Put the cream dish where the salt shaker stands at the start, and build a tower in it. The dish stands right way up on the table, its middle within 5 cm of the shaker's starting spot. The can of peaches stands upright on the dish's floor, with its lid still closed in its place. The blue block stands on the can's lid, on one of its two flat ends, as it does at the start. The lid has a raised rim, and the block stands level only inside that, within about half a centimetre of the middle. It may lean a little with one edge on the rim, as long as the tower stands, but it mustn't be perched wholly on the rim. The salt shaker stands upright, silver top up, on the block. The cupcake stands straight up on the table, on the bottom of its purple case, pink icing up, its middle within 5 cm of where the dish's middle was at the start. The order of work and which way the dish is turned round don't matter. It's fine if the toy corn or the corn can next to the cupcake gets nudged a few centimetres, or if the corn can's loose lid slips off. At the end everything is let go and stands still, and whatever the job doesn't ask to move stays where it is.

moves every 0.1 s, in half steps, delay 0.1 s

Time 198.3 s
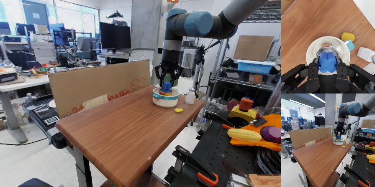C522 R528550406500600500599500514034

R502518496
R502514496498500499516
R502512496498500499516
R502512496498500499516
R502510496498500499516
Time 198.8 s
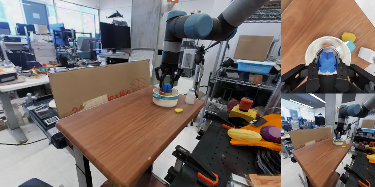C522 R528551406500600500599500514036

R501488498498500499511
R501464498
R500450500
R501440503
R508436506502516501508
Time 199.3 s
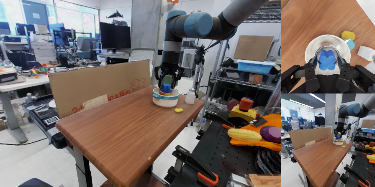C522 R529550405500600499599500514050

R516436507502532501508
R516448507504532502508
R514460508504526502508
R508470508504516502500
R504478506502508501500
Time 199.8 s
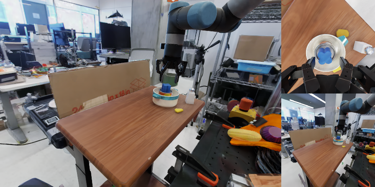C522 R530544405500600499600500503058

R502484505
R502488505
R500490504
R500494504
hold
